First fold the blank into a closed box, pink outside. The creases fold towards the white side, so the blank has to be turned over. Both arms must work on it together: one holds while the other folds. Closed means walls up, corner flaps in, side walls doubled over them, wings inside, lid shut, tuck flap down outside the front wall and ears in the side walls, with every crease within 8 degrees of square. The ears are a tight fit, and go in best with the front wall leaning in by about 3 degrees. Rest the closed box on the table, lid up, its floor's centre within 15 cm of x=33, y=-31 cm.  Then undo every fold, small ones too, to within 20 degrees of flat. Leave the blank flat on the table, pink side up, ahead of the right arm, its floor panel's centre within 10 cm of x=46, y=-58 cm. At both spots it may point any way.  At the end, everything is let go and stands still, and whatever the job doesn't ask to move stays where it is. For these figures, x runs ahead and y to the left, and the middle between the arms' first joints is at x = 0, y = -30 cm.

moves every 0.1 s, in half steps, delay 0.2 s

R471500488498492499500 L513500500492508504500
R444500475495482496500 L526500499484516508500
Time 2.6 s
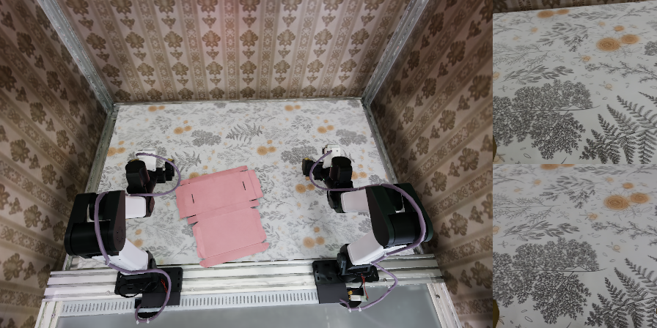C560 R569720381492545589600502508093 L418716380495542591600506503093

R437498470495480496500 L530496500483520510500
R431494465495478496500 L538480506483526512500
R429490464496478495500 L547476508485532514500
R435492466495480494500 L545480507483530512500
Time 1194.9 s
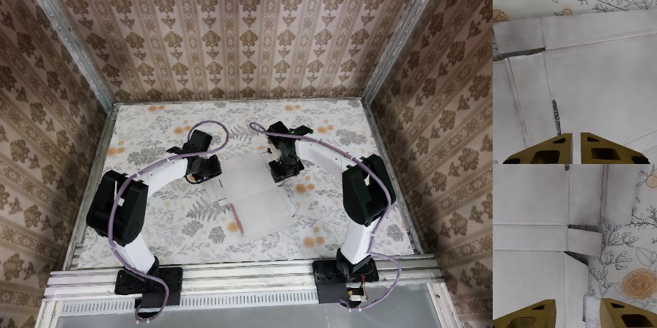C560 R532718359496600507592501540024 L473720369533589533589459521003

R438462473523508522500 L430444533546502519509
R433468472523510522500 L426440542552504521510
R444470478522510521500 L436444542548502516506
R435470476523508522500 L431440545551502519511
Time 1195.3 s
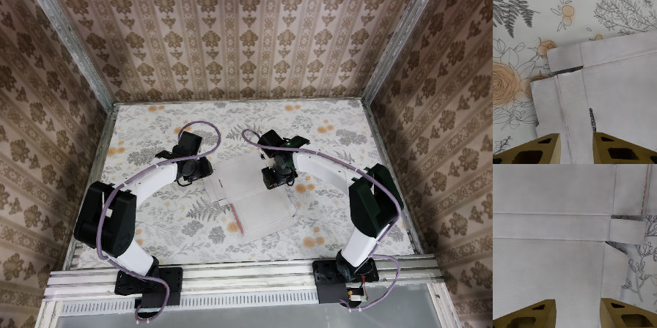C560 R524716351490599513592504539024 L462718368523588542593468516020

R430472477526510525500 L429438551554504521511
R439474484524510521500 L438440546551504519506
R430478480525510524500 L431438548553504520511
R425480486525512527500 L429436551556504522511
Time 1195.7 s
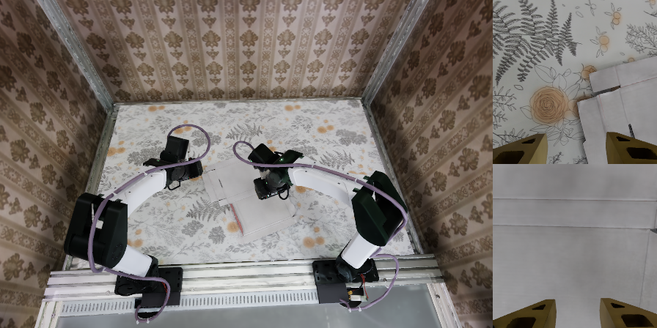C560 R516718342486597517591506541024 L450717370515583553596476511031

R436478492523512525500 L437438547553502520506
R426482489524510528500 L431438548556502522511
R422486491525512529500 L427436550560504523511
R429486494522512527500 L437436547556504519506
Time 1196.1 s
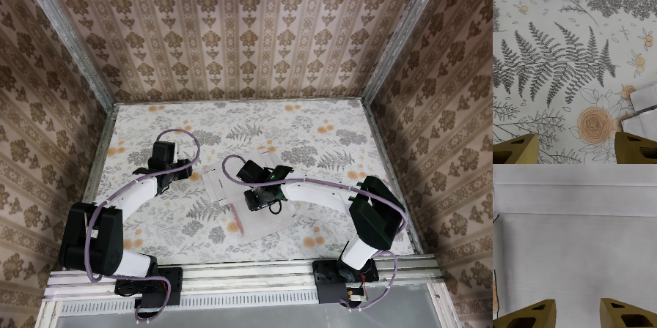C560 R508720337481596522591508540024 L440717372508577563598484507046

R426490492521510526500 L437440547556504522511
R428494496521512526500 L445440549559506522510
R432502494519510522500 L443446545557506521506
R447500497516510519500 L461444541548506516500
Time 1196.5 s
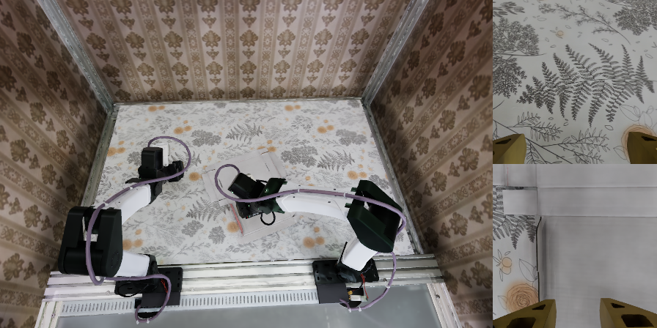C560 R499722332475592529591512540024 L429718374501569573600493505062

R462490511512510517500 L472446544546506515511
R474482518511510516500 L480454540543508513510
R480482517510508513500 L477466530539506512506
R481484516509506512500 L479466527537506511500
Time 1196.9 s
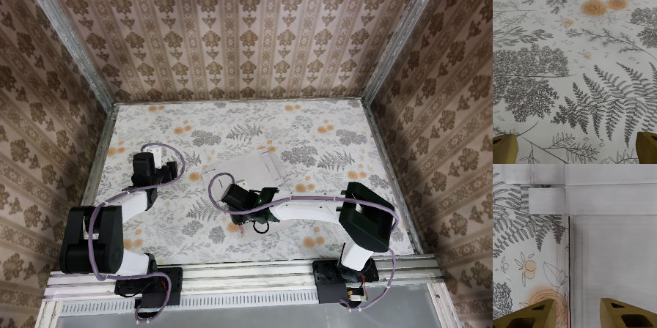C560 R495724330472590532591514539024 L423719376497560580600500504072

R482484514509506512500 L484456531537506511500
R483484512507506510500 L487452530537506508500
R484486511506504509500 L485452529536504509500
R490490507505502506500 L483456525534504508500
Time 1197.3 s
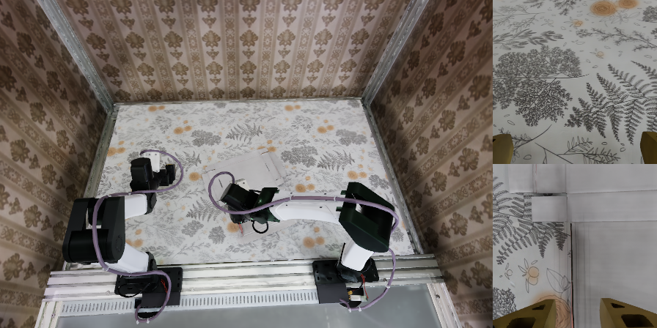C560 R494723331471589534591515537024 L420722377495555583600503504073

R492492504 L488458523532504507500
R496494502 L492454521529504505510
R498496499 L497448520528504503510
L497448520526504505506
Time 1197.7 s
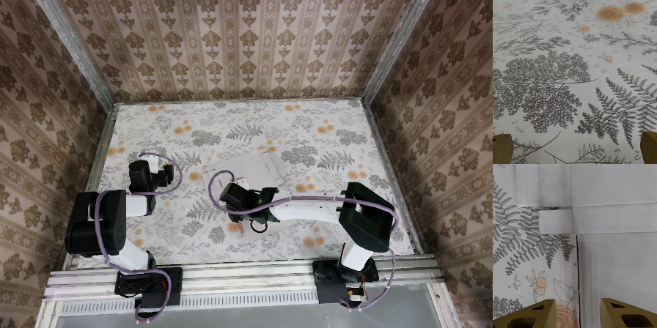C560 R493723332469588537591517537024 L418723378494552585600506504077

L498452519525504504500
L498454516523504502500
L499460514519504502500
L500464513516502502511
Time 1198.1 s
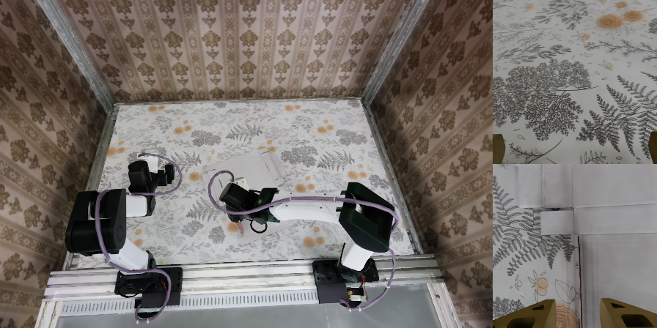C560 R492723332469588537591517537024 L418721379494548587600506503083

L500470510513502502511
L500476507510500500506
L501484506507500500500
L499490502
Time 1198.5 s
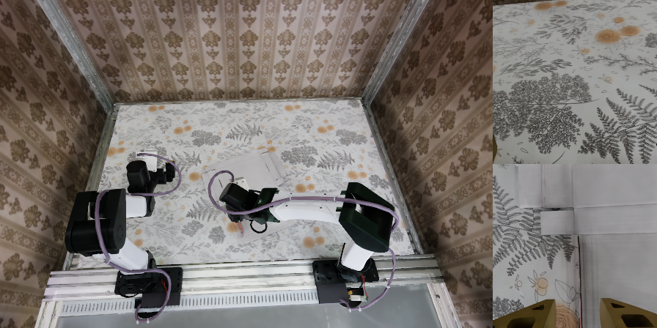C560 R492723332469588537591517537024 L418718380495543590600507502093

L500494500
hold
hold
hold
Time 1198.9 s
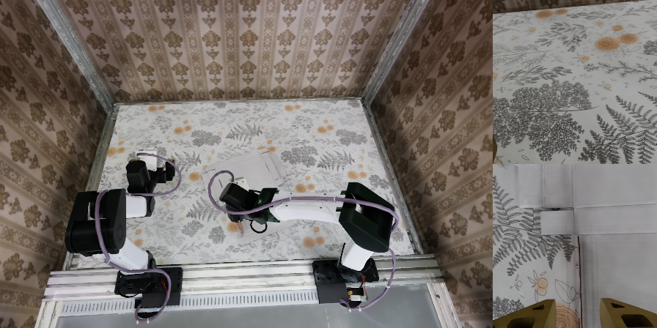C560 R492723332469588537591517537024 L418717380495542591600507502093

hold
hold
hold
hold
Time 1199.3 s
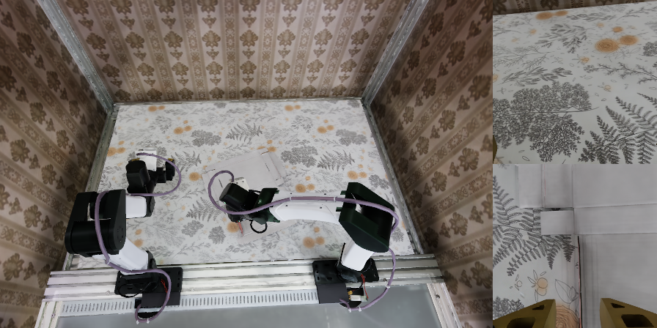C560 R492723332469588537591517537024 L418716380495541591600507502093

R498510506
R494520511
R491530516
R486540522
R488540519
R494536515
R494532515
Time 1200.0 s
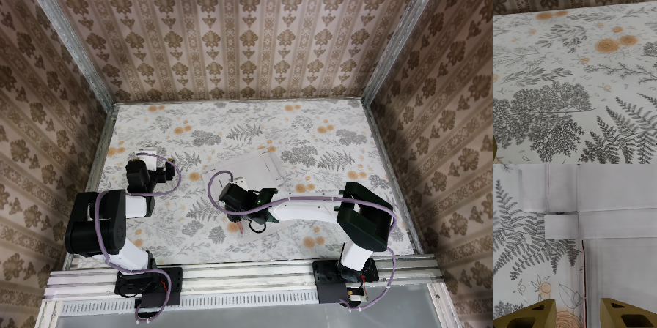C560 R491724333468587537591518537024 L418716380495541591600507502093

R491536518
R492544521
R493546520
R493540520
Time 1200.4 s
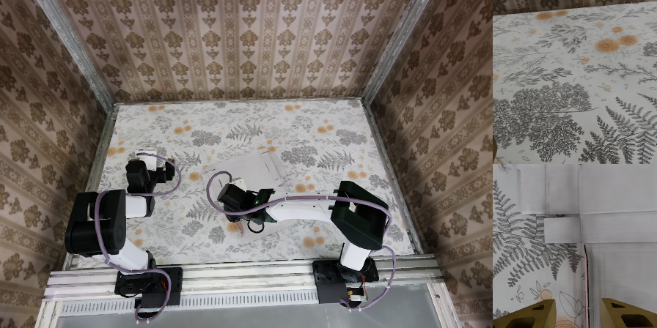C560 R490726334468587538591518537024 L418716380495541591600507502093

R490536517
R491536516
R490538517
R492534517
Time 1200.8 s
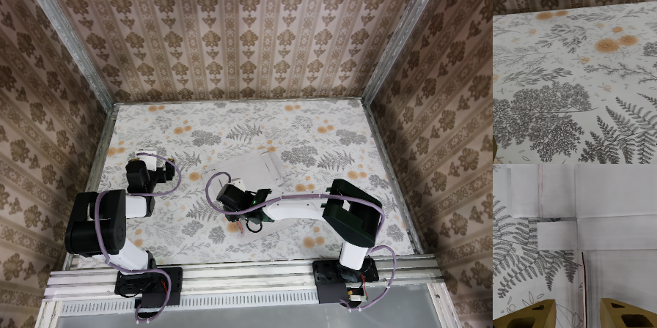C560 R489729335469587538591517537024 L418716380495541591600507502093

R494528515
R493522512
R494520511
R496522509
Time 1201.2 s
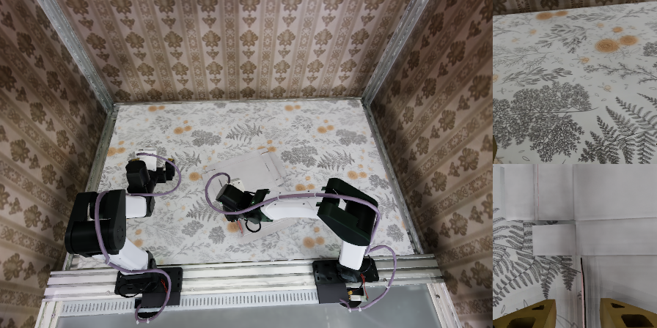C560 R489731336469587538592517537024 L418716380495541591600507502093

R496522509
R497518508
R495510504
R494500501
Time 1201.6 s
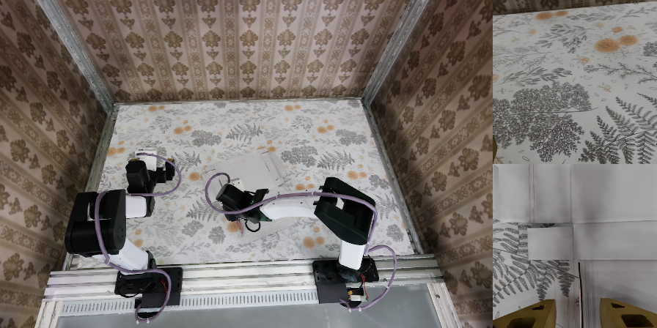C560 R489734337470588537592516537024 L418716380495541591600507502093

R494498501
R496498499
R497498500
hold
